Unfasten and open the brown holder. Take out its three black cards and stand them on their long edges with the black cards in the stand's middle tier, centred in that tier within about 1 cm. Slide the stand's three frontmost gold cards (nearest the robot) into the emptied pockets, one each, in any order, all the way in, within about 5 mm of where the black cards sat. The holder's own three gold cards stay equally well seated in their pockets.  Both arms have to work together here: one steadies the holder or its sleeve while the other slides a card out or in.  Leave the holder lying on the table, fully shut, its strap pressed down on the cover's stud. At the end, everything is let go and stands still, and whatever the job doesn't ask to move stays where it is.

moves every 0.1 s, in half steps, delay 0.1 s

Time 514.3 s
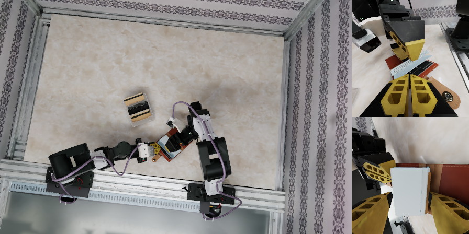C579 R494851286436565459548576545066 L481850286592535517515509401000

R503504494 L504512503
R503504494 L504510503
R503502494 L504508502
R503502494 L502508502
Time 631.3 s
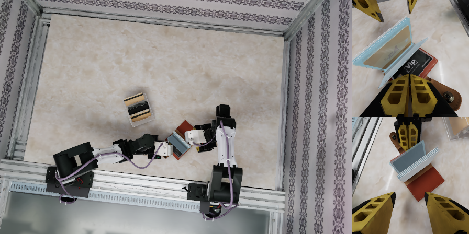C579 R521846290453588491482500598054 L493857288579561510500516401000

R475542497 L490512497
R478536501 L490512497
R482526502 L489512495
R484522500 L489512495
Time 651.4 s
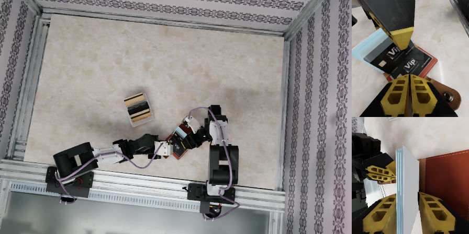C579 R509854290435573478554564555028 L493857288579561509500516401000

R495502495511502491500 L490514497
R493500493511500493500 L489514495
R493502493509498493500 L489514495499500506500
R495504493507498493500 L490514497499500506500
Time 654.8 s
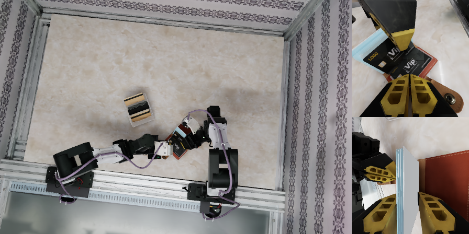C579 R509854290437575480555561557027 L493857288579561509500515401000

R509508507496502500494 L490514497
R509506507498502500495 L490514497
R509506505498502498495 L490514497
R507506505500502496495 L490514497
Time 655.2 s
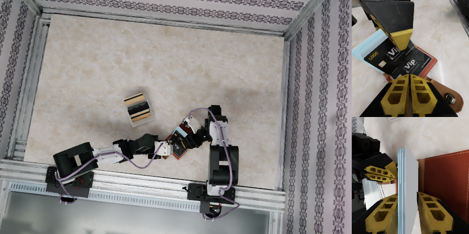C579 R509855290435573479553563556024 L493857288579561509500515401000

R507506505500502496495 L490514497
R507506505500502496507 L490514497
R507506505 L490514497
R507506505 L490514497
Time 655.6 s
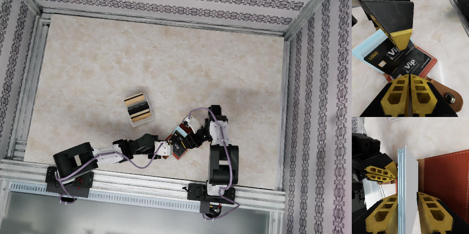C579 R509855291435573479553564556024 L493857288579561509500516401000

R507506505 L490514497
R507506505 L490514497
R504504503 L490514497
R504504503 L490514497
R502500500502500496514 L490514497
R500496498502500496506 L490514497
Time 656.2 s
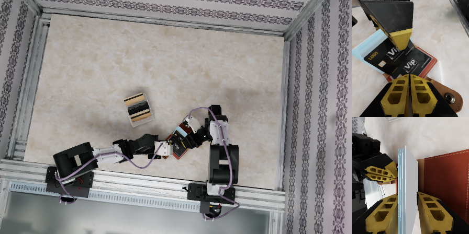C579 R509855291435573478553564555026 L493857288579561509500515401000

L490514497
R506502497503498494500 L490514497
R506502499505498491500 L490514497
R506502499505498491500 L490514497
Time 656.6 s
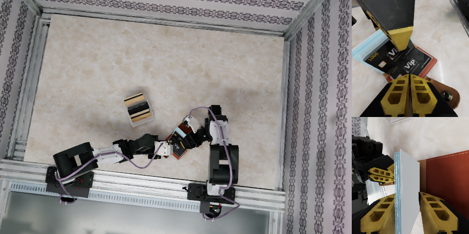C579 R508854290433571478553566554031 L493857288579561509500515401000

R506502499505498491500 L490514497
R506502499505498491500 L490514497
R506504499505498491500 L489514495
R506504499505498493500 L489514495
R506504499505498493500 L490512497
R506504499 L490514497
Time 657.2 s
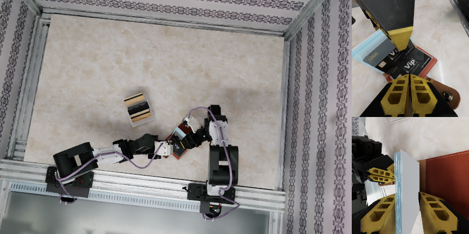C579 R508854291435573479554565554031 L493857288579561509500515401000

R506504499 L490514497
R506506499 L490514497
R506506497 L490514497
R504506498 L490514497
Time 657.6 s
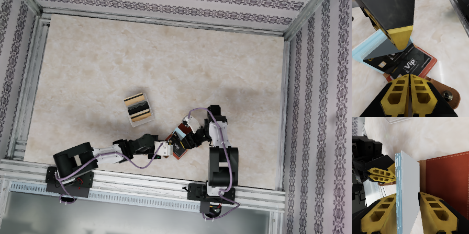C579 R508853291435573480554563555030 L493857288579561509500515401000

R504506498 L490514497
R504506498 L490514497
R504504500 L490514497
R504504500 L489514495
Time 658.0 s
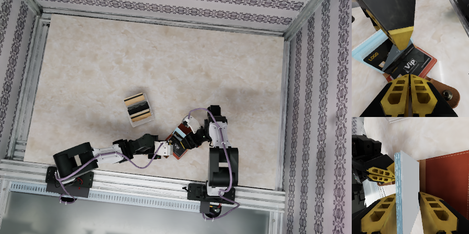C579 R509854290436574480555563555030 L493857288579561509500515401000

L490514497
L488514497
L490514497
L488504497
L488494497
L488486499
L488476499
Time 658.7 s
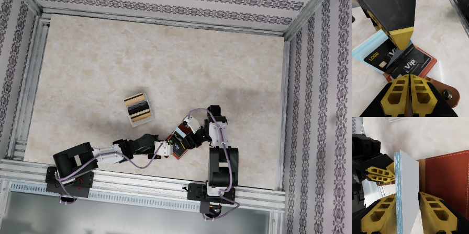C579 R509854290436574480555563556030 L493857288579561509500515401000

L488468499
L492460501498500502500
L495460507484494502500
L497458512474486499500
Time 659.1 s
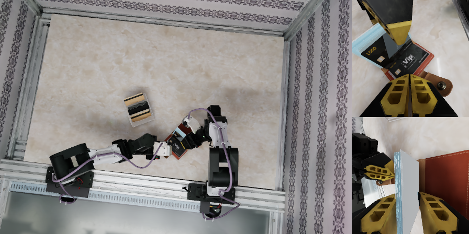C579 R509854290436574480555562556030 L490857287574566508499512401000

L500456518464480498500
L498456520460474499500
L503452522457474497500
L503450524457472497500
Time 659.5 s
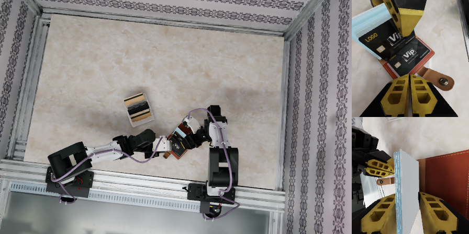C579 R509854290436574480555562556030 L487859288569572501507494400000

L505450526457472497500
L507450525457470495500
L511448525457472495500
L519444526461472491500
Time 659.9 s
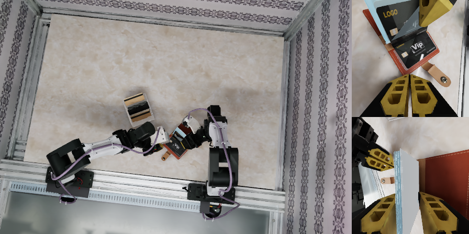C579 R509854290436574480555562556030 L482860289562578492524472407000

L525444527460474489500
L529442527460474487500
L534446528462476484500
L536450528462476484500
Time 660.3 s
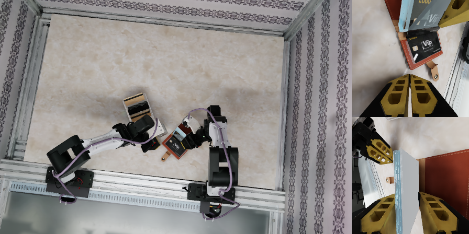C579 R509854290437575479555562556030 L479860291557580483541454421000

L538454530462476484500
L536458530464474486500
L534460532464474488500
L532464534466474488500
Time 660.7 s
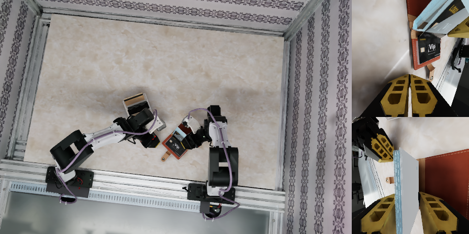C579 R509854290437575479555562556030 L478861291557577471553439441000

L535462536480482486500
L533466538480480486500
L531470541478478488500
L531470541486482488500
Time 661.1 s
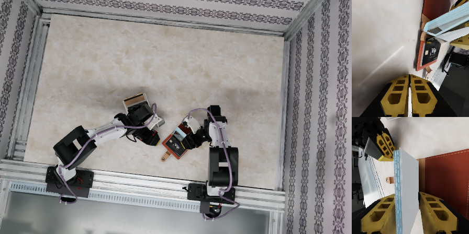C579 R509854290437575479555562556030 L478861291558573463560431460000

L531470539496488486500
L526470531500492486500
L524472529502494486500
L524472529503494488500
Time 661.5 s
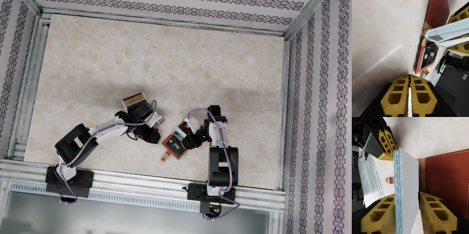C579 R509854290437575479555562556030 L479861292559571462562429465000

L522472530505494487500
L521474526505494487500
L518478518507498487500
L518480512507500489500
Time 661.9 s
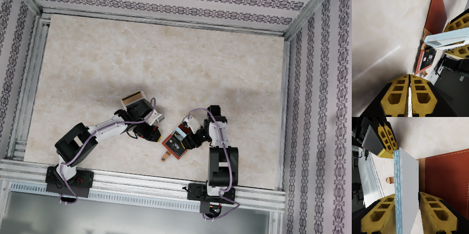C579 R509854290437575479555562556030 L479860294561570462563429469000

L516482512507500489500
L515484510507502491500
L513484508507502491500
L513486505507504491500
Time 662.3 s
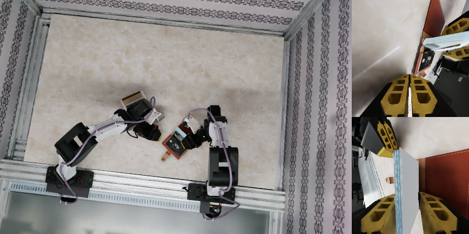C579 R509854290437575479555562556030 L480860295562569463562428470000

L510488501505504493500
L506490499505504495500
L504490500
L504492498
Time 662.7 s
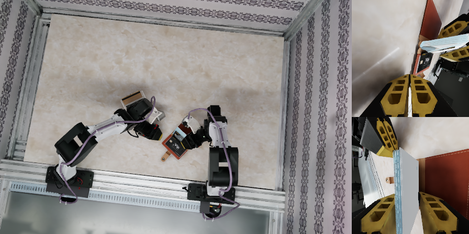C579 R509854290437575479555562556030 L481859296563569464561427469000

L504492498
L502494498
L502494498
L500494500
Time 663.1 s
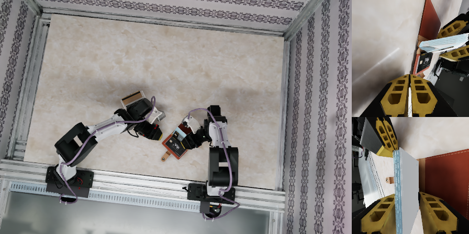C579 R509854290437574479555562556030 L481859296563568464560427467000

L500494500
L500494500
L500494500
L500494500
hold
